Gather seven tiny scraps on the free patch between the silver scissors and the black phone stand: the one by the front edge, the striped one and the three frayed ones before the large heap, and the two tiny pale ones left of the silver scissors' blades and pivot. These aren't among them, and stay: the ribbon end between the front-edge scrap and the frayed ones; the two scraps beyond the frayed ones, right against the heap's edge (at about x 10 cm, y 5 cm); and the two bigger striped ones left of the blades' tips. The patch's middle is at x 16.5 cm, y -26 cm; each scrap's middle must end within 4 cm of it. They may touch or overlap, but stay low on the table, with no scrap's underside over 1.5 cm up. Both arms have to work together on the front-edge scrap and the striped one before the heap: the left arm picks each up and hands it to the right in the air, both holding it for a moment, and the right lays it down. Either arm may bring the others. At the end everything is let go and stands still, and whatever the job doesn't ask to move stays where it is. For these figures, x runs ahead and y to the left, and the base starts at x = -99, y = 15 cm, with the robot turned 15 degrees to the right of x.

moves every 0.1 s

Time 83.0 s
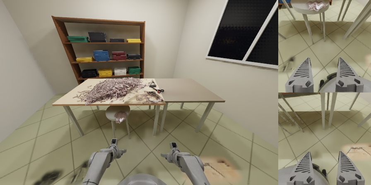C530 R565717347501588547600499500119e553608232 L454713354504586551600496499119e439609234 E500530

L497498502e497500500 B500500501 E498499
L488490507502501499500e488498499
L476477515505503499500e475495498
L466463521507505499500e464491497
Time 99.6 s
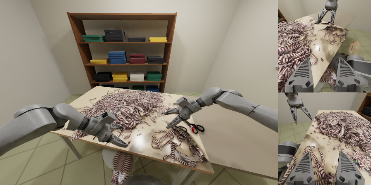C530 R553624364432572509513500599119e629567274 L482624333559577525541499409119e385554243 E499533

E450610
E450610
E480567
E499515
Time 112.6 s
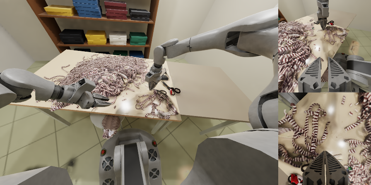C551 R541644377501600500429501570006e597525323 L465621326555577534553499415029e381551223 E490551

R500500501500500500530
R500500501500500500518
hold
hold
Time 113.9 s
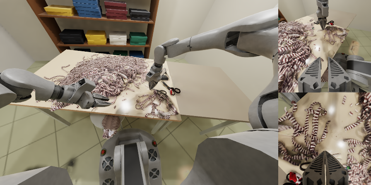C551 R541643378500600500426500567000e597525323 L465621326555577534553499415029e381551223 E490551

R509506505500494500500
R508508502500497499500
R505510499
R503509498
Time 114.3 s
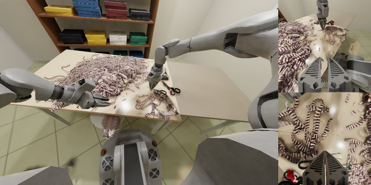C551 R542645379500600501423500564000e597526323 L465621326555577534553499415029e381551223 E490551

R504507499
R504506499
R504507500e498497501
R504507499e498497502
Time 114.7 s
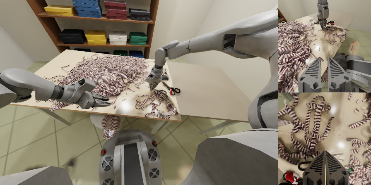C551 R543647379501600500423501564000e597526323 L465621326555577534553499415029e381551223 E490551

R500502501
R500503500
R501504499
R500504495
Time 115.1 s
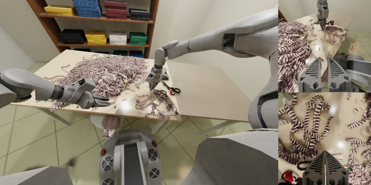C551 R543647380501600501423500564000e596526323 L465621326555577534553499415029e381551223 E490551

R499504492
R498504491
R498503492
R498502492
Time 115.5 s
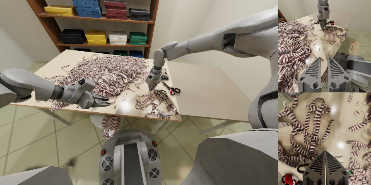C551 R541648377501600501423500564000e596526323 L465621326555577534553499415029e381551223 E490551

R498502492
R499501492
R499501492
R500499495
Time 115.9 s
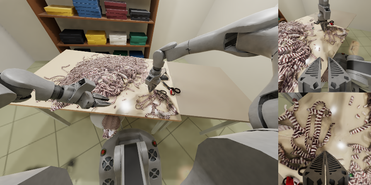C551 R540648374501600501423500563000e597525323 L465621326555577534553499415029e381551223 E490551

R501496498
R502492499
R503489499
R503487499
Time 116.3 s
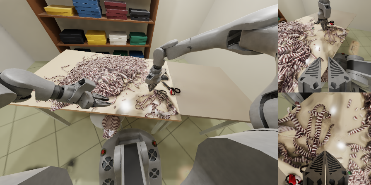C551 R540644374501600501423500563000e597523322 L465621326555577534553499415029e381551223 E490551

R502486499
R501491500500500500531
R501497500500500500531
R501500499500500500521
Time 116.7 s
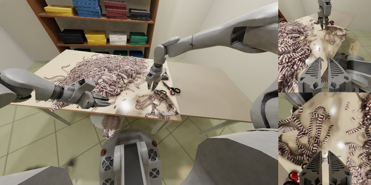C551 R540641374501600501423500563028e598521322 L465621326555577534553499415029e381551223 E490551

hold
hold
hold
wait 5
R501501502500507500484
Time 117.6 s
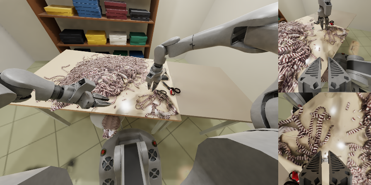C551 R541641374501600501424500565025e598521322 L465621326555577534553499415029e381551223 E490551

R502502504500513500484
R501503504500516501492
R499504504500516501500
R500504503499516500500
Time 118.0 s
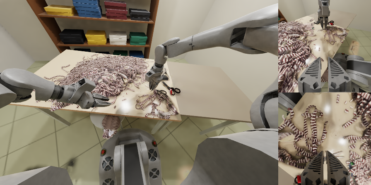C551 R542642376501600501440500580012e598522322 L465621326555577534553499415029e381551223 E490551

R500504503499515500500
R500504504500515501500
R499504504500516501500
R499503502500510500500
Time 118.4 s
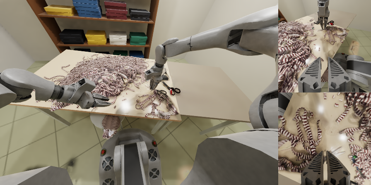C551 R543643377501600500458500591012e597524322 L465621326555577534553499415029e381551223 E490551

R498504501
R496505499
R496505499
R496505500
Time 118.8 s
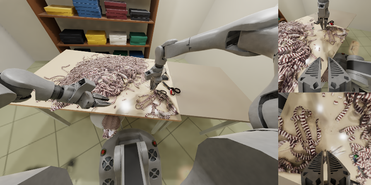C551 R544645377502600501459500591012e597525323 L465621326555577534553499415029e381551223 E490551

R496504500
R495503499
R495503499
R496504500
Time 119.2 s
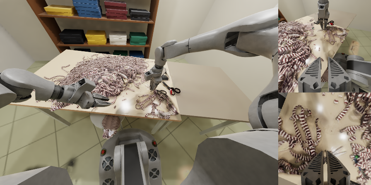C551 R543646377502600500459500591012e597525323 L465621326555577534553499415029e381551223 E490551

R496504500
R495503500
R495503499
R495503500
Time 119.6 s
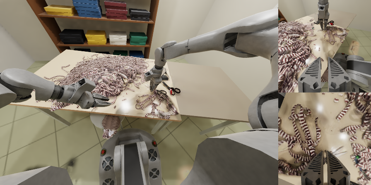C551 R544647377502600500460500591012e597526323 L465621326555577534553499415029e381551223 E490551

R495502500
R495502500
R495502500
R495503500
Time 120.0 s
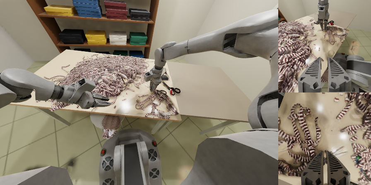C551 R544648377502600500460500591012e596526323 L465621326555577534553499415029e381551223 E490551

R495503500
R495503500
R495502500
R495501500
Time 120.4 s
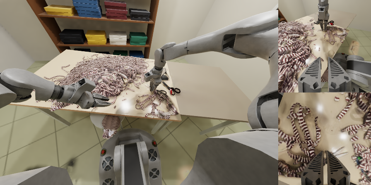C551 R544649377502600500460501592012e596527323 L465621326555577534553499415029e381551223 E490551

R495501500
R495501500
R497501500
hold
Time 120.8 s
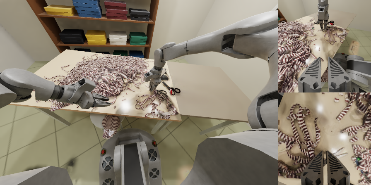C551 R543649377501600500459500591012e596527323 L465621326555577534553499415029e381551223 E490551

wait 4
R500502500
R500502500
R500502499
R500502499500500500496
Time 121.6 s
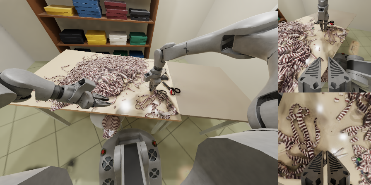C551 R542649377501600500459500591012e596527323 L465621326555577534553499415029e381551223 E490551

R500503500
R500503500500500500495
R501501499500500500495
R501500499500500500495
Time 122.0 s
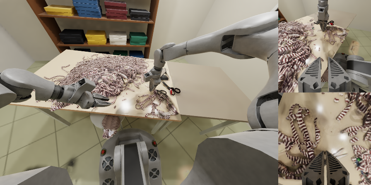C551 R542649377501600500459500591005e596528323 L465621326555577534553499415029e381551223 E490551

R501501499500500500495
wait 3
R501498500500500500507
R501496500
R501492500
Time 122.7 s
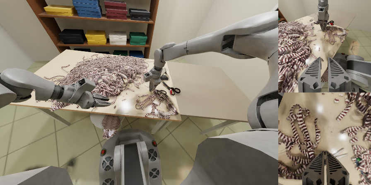C551 R542649377501600500459500591004e596527323 L465621326555577534553499415029e381551223 E490551

R502488500
R502486500
R502486500
R503491500
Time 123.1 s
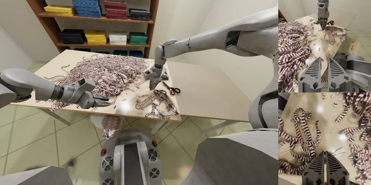C551 R542644377501600500459500591004e597525323 L465621326555577534553499415029e381551223 E490551

R503496501
R503499500
R503499500
R502499500
R502499500
R502500500
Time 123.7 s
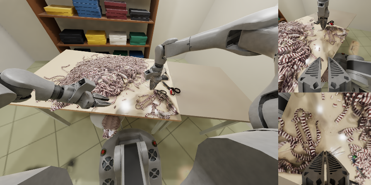C551 R542643377501600501459500591004e597524323 L465621326555577534553499415029e381551223 E490551

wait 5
R502501503e499502501
R505500513500504500500e496505502
R507500525501509500500e492509505
R507501534501513501500e487513507
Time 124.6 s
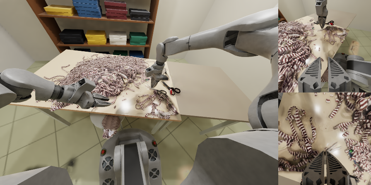C551 R545642385501600501468499595004e595526324 L465621326555577534553499415029e381551223 E490551

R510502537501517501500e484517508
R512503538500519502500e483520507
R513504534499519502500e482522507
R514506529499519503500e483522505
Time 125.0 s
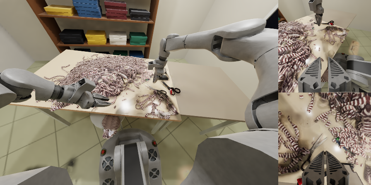C551 R551642400499600502494498600004e589533326 L465621326555577534553499416029e381551223 E490551

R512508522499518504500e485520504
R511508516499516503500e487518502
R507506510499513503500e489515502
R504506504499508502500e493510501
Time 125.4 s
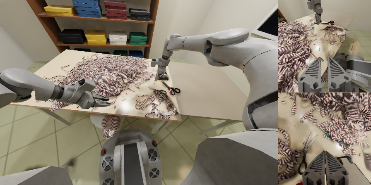C551 R556643407495600502515499599000e585539327 L465621326555577534553499415029e381551223 E490551

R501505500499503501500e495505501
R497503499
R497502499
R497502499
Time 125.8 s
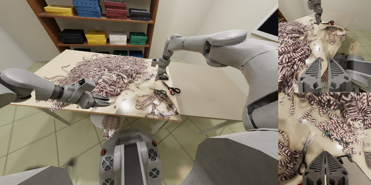C551 R556644407494600501517500598000e584540327 L465621326555577534553499415029e381551223 E490551

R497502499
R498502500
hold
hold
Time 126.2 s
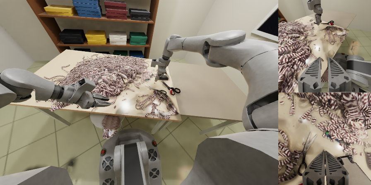C551 R556644407494600501517500599000e584540327 L465621326555577534553499415029e381551223 E490551

hold
hold
R499500500500500500530
R500500500500500500530
R500500500500500500517
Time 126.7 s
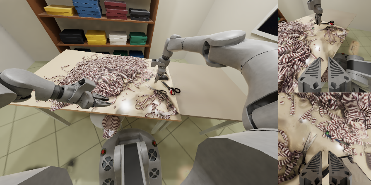C551 R555644407494600501517500599028e584540327 L465621326555577534553499415029e381551223 E490551

hold
hold
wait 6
R499499501501497500500e500499500
R495498503502490498500e502496500
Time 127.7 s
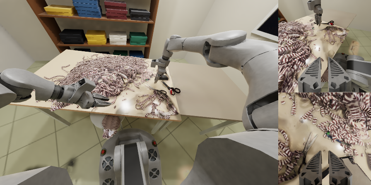C551 R555644406494600501514500599029e584539327 L465621326555577534553499415029e381551223 E490551

R490495505504480497500e503491501
R485495501505471496500e507486500
R481494495505465496500e510483499
R478495486504462496500e511481498
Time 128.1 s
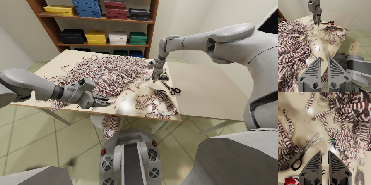C551 R548643405498600506472494596029e587534327 L465621326555577534553499415029e381551223 E490551

R478497475502461496500e511480498
R481499465499462497500e511481497
R485501460497464498500e510483497
R491502460497469498500e509485497
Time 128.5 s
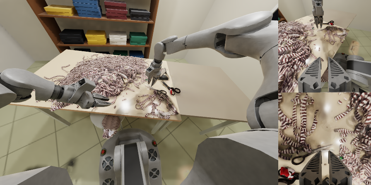C551 R541644390500600503427497569029e591528326 L465621326555577534553499415029e381551223 E490551

R496502465497477498500e507488497
R499501477497486499500e504492498
R501500491499494499500e501496500
R502500499
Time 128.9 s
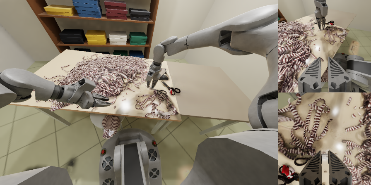C551 R540644382500600500417500555029e593525325 L465621326555577534553499415029e381551223 E490551

R503501501
R503501501
R503501501
R503501501
R502501501
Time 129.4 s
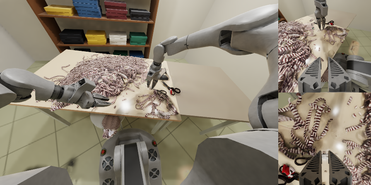C551 R540644382501600501417500555029e593525325 L465621326555577534553499415029e381551223 E490551

hold
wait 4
R501502500500501500494
R502504500500502501494
R503505500500503501500
